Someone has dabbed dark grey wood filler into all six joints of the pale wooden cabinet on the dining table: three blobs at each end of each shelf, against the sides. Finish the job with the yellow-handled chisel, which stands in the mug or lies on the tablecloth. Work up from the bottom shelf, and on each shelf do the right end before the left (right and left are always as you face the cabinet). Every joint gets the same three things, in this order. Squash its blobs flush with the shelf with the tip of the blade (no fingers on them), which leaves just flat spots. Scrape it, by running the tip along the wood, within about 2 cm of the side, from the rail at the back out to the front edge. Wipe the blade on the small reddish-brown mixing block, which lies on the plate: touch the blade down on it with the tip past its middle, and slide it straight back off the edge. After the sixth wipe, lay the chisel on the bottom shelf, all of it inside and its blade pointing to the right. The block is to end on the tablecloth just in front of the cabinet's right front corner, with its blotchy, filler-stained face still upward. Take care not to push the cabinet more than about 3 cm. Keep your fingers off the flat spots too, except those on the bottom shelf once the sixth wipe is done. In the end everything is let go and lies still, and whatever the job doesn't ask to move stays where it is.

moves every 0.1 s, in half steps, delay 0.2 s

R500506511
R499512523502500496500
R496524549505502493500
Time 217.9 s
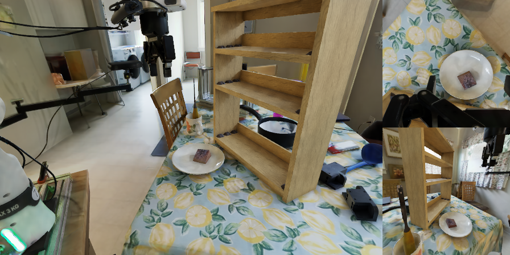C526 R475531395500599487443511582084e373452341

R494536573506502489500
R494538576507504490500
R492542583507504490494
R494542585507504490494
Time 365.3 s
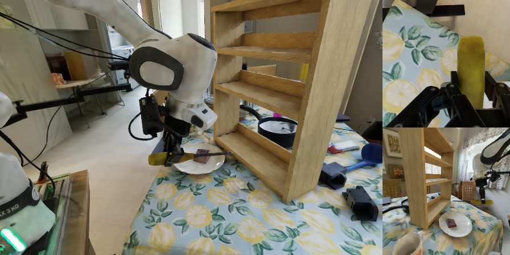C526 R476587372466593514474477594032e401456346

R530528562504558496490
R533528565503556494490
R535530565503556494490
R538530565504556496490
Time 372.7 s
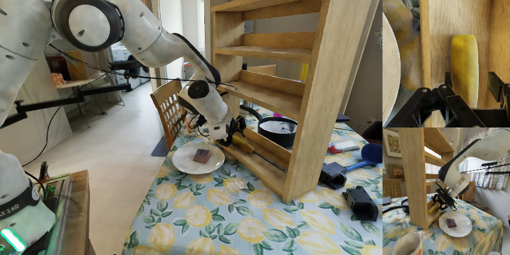C526 R546607431548578541572439532047e440490371

R417458451493486495500
R409470454490480495500
R412480461486470491505
R419484468484460488505
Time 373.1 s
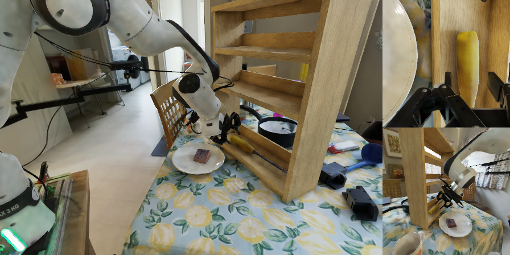C526 R537601425547578541571439534047e435481366

R436488483482452487506
R452490487482450487500
R466492490481448485505
R473494492479446486500
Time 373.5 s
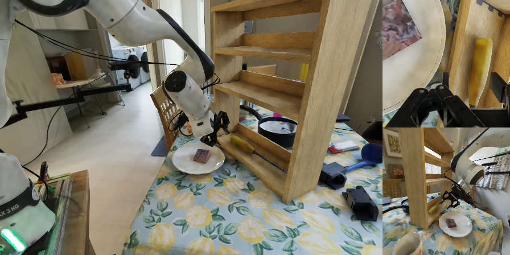C526 R527598421544579543560438551053e429474363

R476496495479446486505
R476496495479446486500
R476496495481448485505
R476496495479446484500
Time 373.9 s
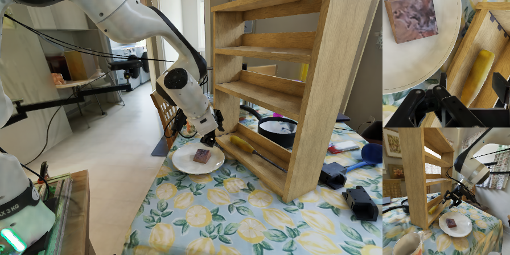C526 R523597420539580545540441570059e426471361

R478494493479446484505
R479494495478446485500
R479494495479446486505
R478494496479446486500
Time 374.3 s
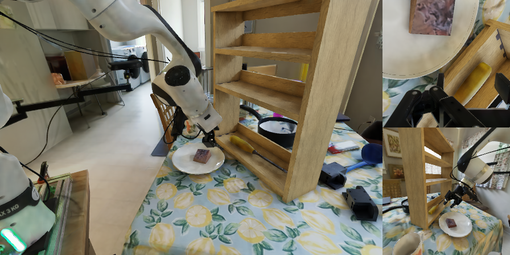C526 R520596420534582546520445581064e424469360

R478496496478446485505
R478496496478446485500
R477496499478446485500
R477494499478446485500
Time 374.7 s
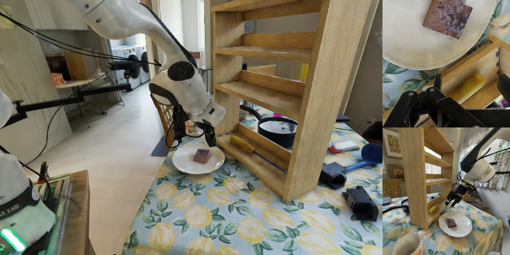C526 R517595418528584546491455589071e421467359

R477494499478446485505
R479496498478446485505
R477498499478446485500
R477502499479446486500
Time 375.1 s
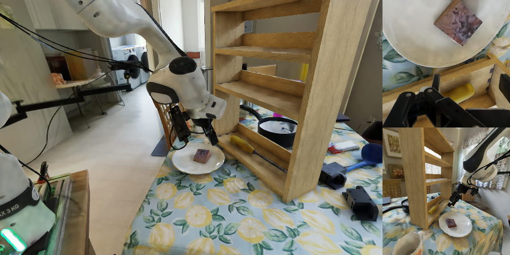C526 R514594418524587544469464588073e419465358

R479508501479448486500
R479512501481450485500
R479518503481452485500
R480520505481452488500
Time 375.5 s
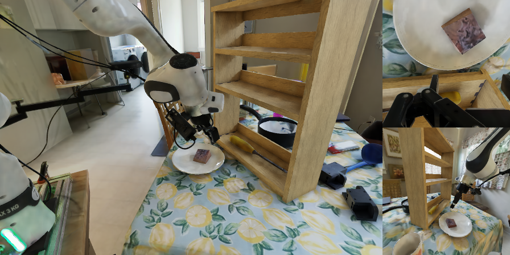C526 R511594418520589541446475580077e417464358

R481524506481454488500
R483526508482456487500
R490522507486468491500
R494522505488472490500
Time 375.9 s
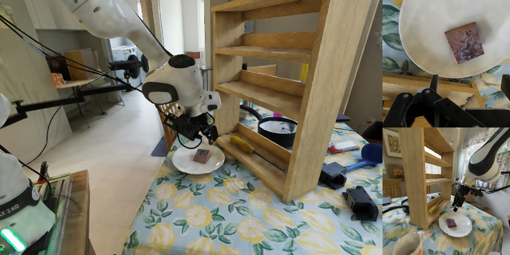C526 R506597418516592537426487566077e417464359

R500522506489476491500
R503524506488476490500
R505524506489478491500
R507526507491478490500
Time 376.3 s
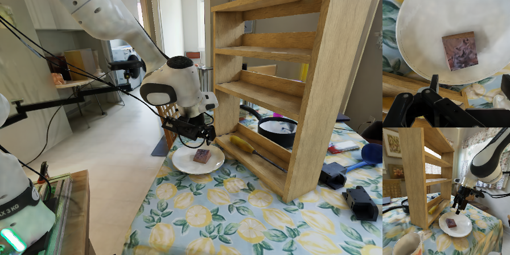C526 R504599418514593535419491558077e417464359

R508528509489478488500
R510526507491482490500
R512522508492488491500
R515518508495492494500
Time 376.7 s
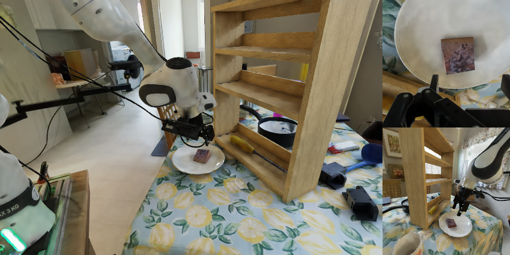C526 R502601418514594533413496549077e417464360

R517516506495494494500
R518514505495494494500
R518514505496494496500
R517512506
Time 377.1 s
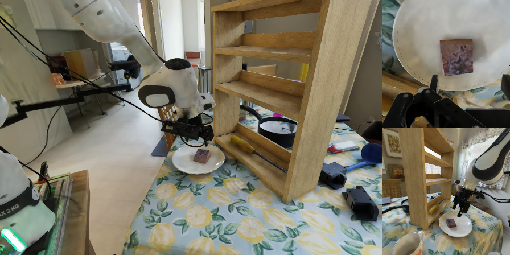C526 R501601419514594532412497547077e417465360

R515510508
R515506508
R511502506
R506498503
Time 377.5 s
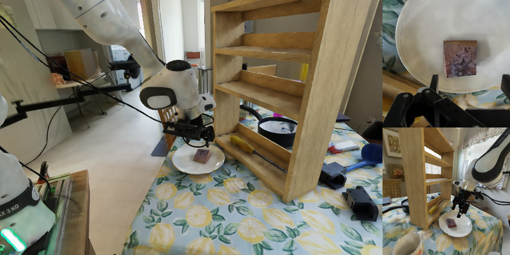C526 R502603419514594530411499545077e418465361

hold
R497496500
R496498498
R496498498
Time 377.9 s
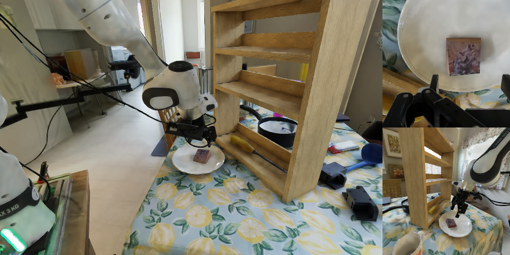C526 R504604419515594531411500545077e420467362

R496498498
R496498498
R496498498
R496498498
R496498498
R497506506
R501516513
R509538527500498500500
R517560542500496500500
R521574541
R523584534
R520572522
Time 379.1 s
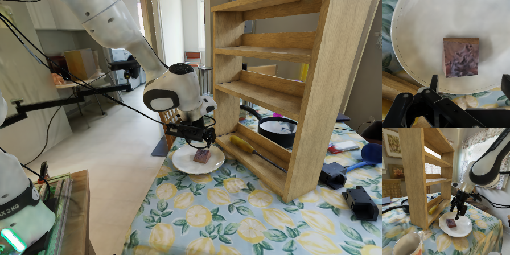C526 R503607422514594530410499544077e422468363

R518556516
R516536515
R515524513
R514514512506502497500
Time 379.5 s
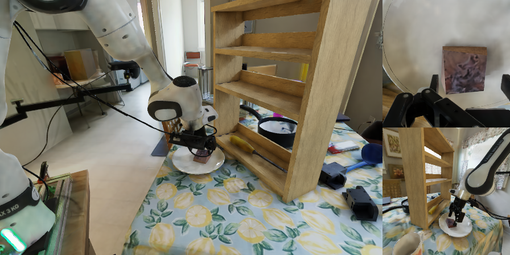C526 R504617424513595529409500542077e428474367

R512512510506502497500
R511510509504504499494
R511510509504504499494
R509508510504504499489
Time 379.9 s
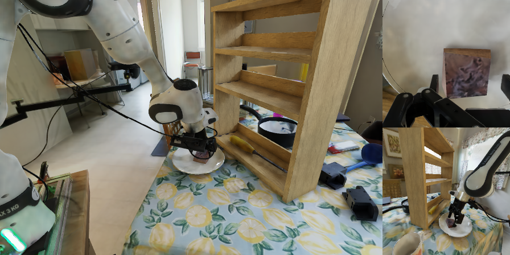C526 R505619424514595529409500542077e429476367

R509506510504504499493
R509506510504504499495
R509506510
R508506509
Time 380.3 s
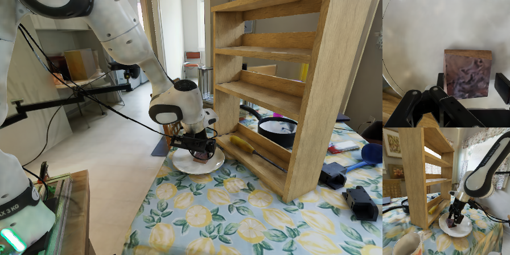C526 R505619424514595530409500542064e430476367

R505506506
R504504502
hold
hold
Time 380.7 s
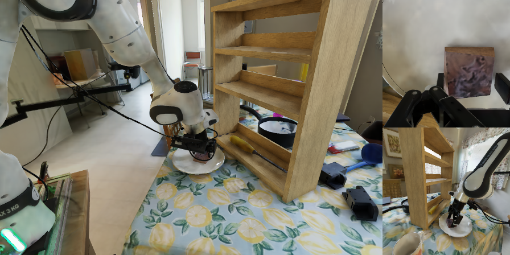C526 R506620425514594531410500544064e431477367

hold
R499496501500498500460
R497496500500498500460
R497498500500500500460
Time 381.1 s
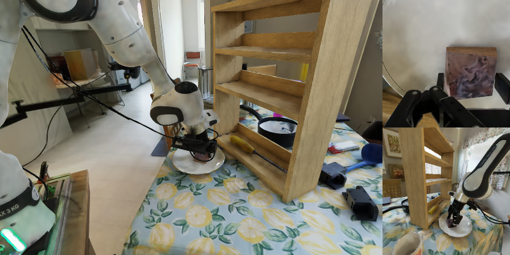C526 R506620425515594531410500544062e431477367

R497498500500500500460
R499498499500500500460
R499498499500500500460
hold
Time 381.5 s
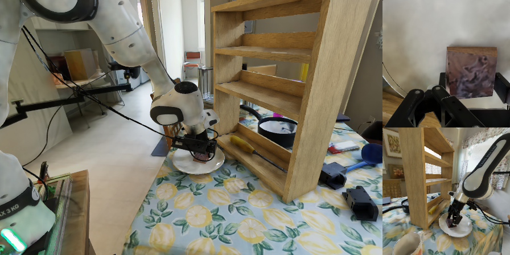C526 R506620425515594531410500543059e431477367

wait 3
R499490499
R499484499
R499464499
R497444497
R494426497
R489416494
R483434491
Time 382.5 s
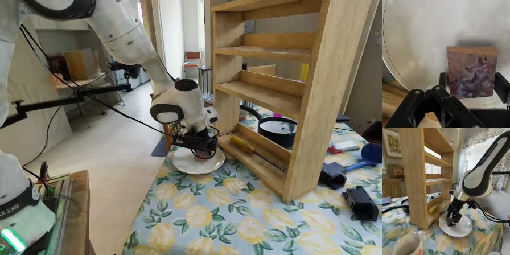C526 R507618426516593532410501543059e431477366

R479458489496500504490
R478480488494500505490
R479496486494502505490
R484500488494502505490
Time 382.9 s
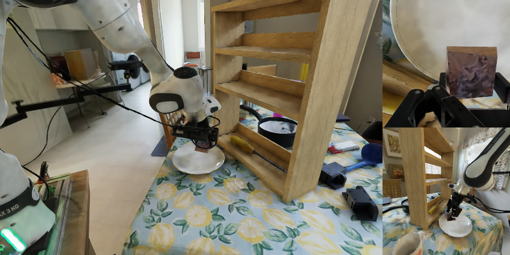C526 R508607427517593533410501543059e425471365

R485500489494502505490
R488496492497500506490
R492492497
R496492498
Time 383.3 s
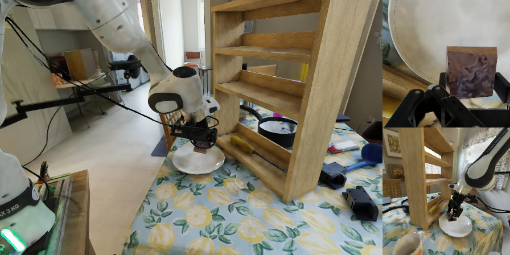C526 R507608426515594531410500543059e424471365

R499496499
hold
hold
hold
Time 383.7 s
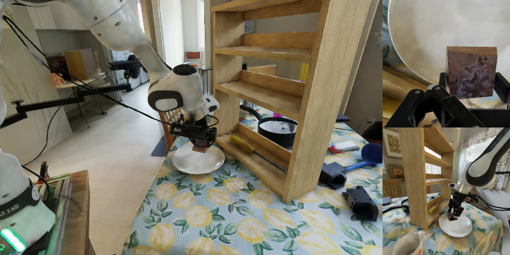C526 R506607425514594531410499543059e423470365

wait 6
R507500490500506500490
R514498479500510500490
R525494453499520499490
R536488429499530499490
R534486431500530497490
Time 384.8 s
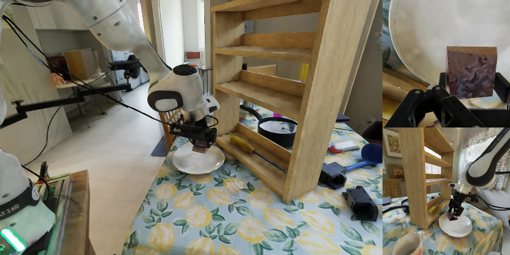C526 R506607424514594531411499545059e423470365

R537484425500530497490
R539484421502532496490
R543484414502534496490
R534486431502528496490
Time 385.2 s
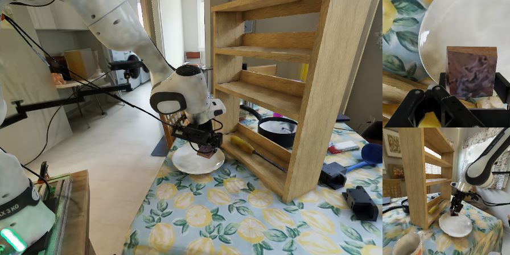C526 R512607414518594528417499556059e423469363

R538490432502526496490
R543494431503526497490
R551498426503528497490
R546498438502524496490
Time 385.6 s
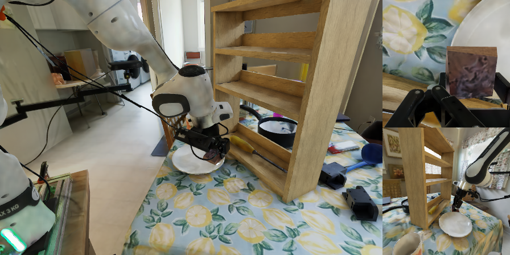C526 R517606404521595525424499566059e424469361

R553502440502524496490
R559508440502524496490
R569514434503524497490
R562516446503520497490
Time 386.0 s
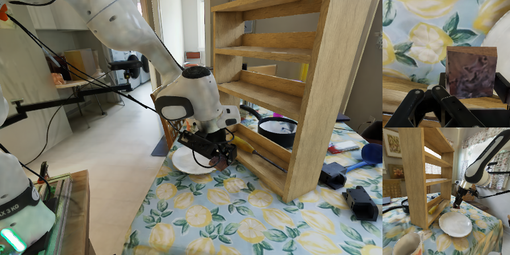C526 R522605394524595522432500573059e424469359

R566520442501520499490
R568522441501522499490
R574524435501524499490
R562522449503518500490
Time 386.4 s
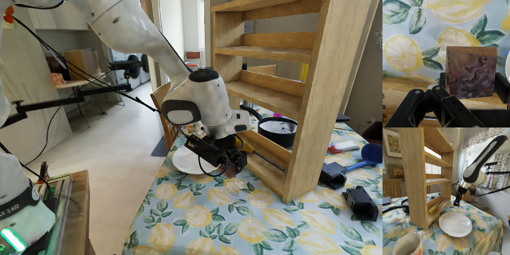C526 R530606383527594519440500580059e428471358

R563522445503518500490
R566524442503520500490
R572524434503522500490
R560522447503518500490
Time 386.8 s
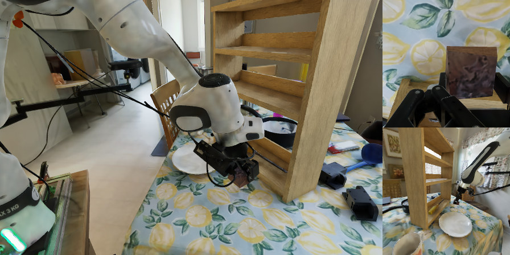C526 R537608374529594516448501585059e432474357

R564530449503516500490
R563536453504514499490
R564538455504512499490
R551534467504510502490
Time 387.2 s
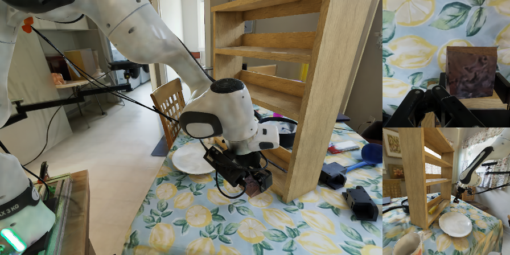C526 R544609366530594514454502589059e435477356

R546536474504506502490
R540534482
R537534485
R536534486
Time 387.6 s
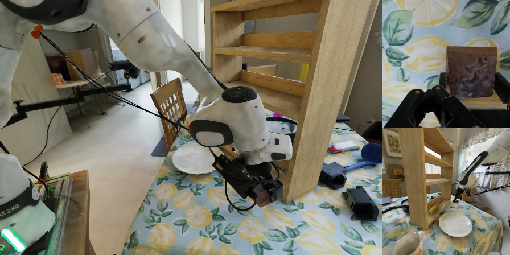C526 R550613359530594513458501591059e440482354

R532532487
R527524491
R523524495
R518524499
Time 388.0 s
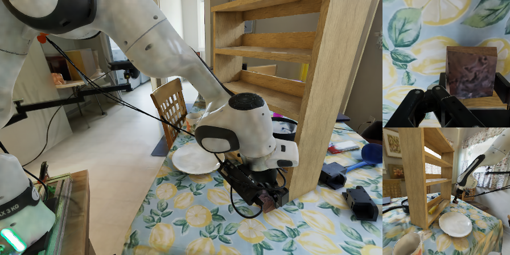C526 R553617357530595512459501591059e443486354

R517526501
R515530502
R515524502
R515520502
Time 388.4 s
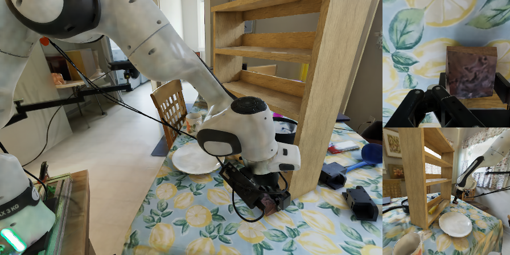C526 R553619356530595512460501591059e444488354

R517514501
R515510502
R515508502
R515508502
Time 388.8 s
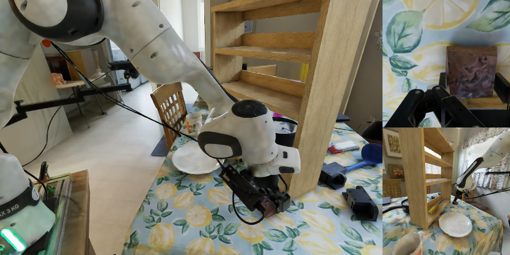C526 R553621356529595512459501591059e445489354

R513508499
R510508499
R506506500
hold
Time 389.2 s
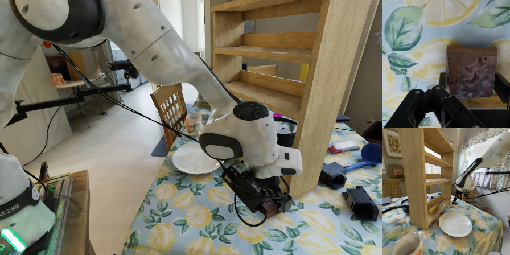C526 R555621357530594514459499591059e446490353

hold
hold
hold
R500502500499502499519
R500502500499502499519
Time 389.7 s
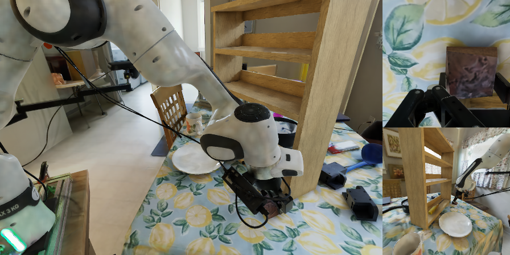C526 R555622357530594514459499591059e446490353

R500500500499502499519
R500500500499500499512
hold
R499496499
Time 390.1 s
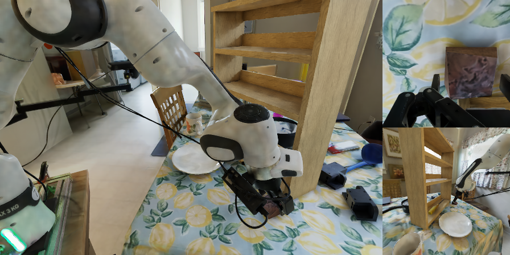C526 R555622357531594514459499591076e446491353

R499496499
hold
hold
hold
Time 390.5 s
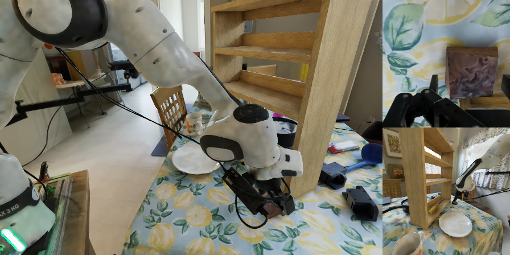C526 R556622357531594514459500591078e446490353

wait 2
R493486498
R490474495
R479442492
R468412486
R455382484
R445364485
R440366488501500507500
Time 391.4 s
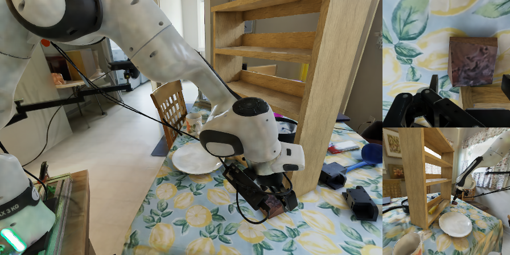C526 R557616356534593513460501591078e444487353

R437374487502500509500
R442416490501502510500
R451456494501502510500
R458488495500502511500
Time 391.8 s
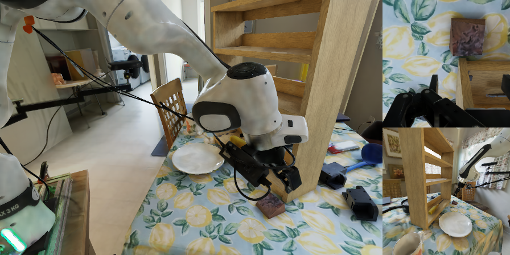C526 R554596354535593514459502591078e435476353

R466506496498502510500
R472508496498502510500
R476504495500502508500
R482500495500502506500
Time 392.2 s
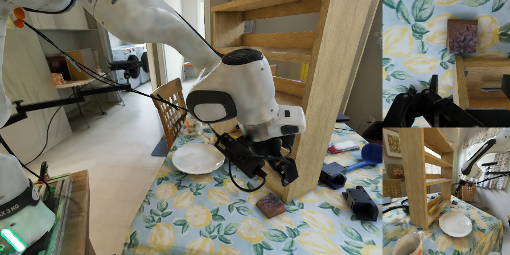C526 R551593354534593514459501591078e431472352

R489496497
R493494498
R496494501
R499496501
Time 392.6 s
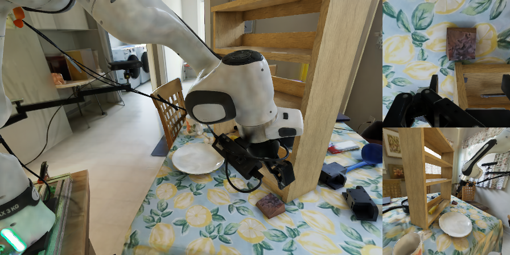C526 R549594353531594514460500592078e430472352

hold
hold
hold
hold
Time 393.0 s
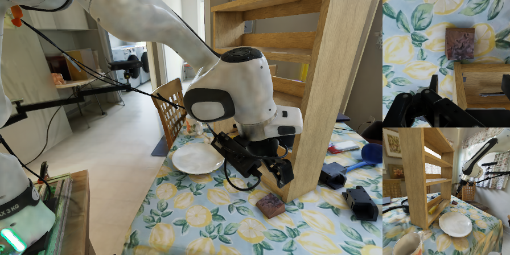C526 R548593353531594514460500592078e430471352

hold
hold
hold
hold
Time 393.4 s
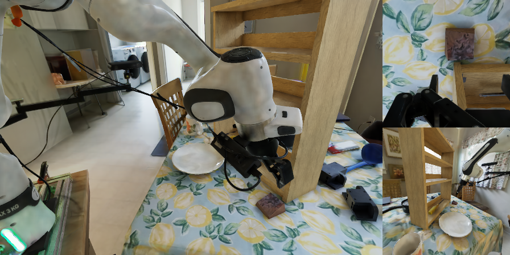C526 R548593353531594514460500592078e430471352

hold
hold
hold
hold
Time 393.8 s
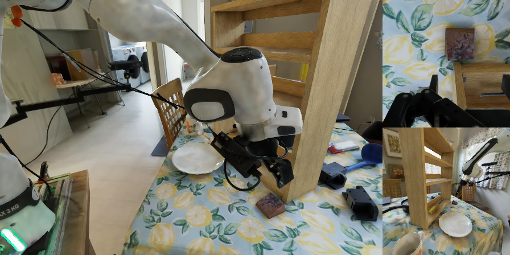C526 R548593353531594514460500592078e430471352

hold
hold
hold
hold
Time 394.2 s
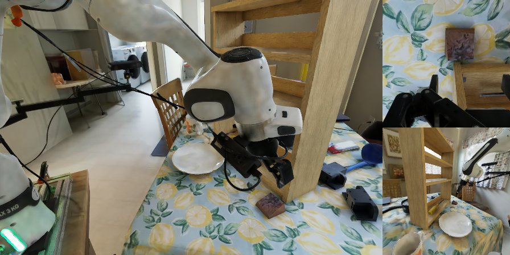C526 R548593353531594514460500592078e430471352

done
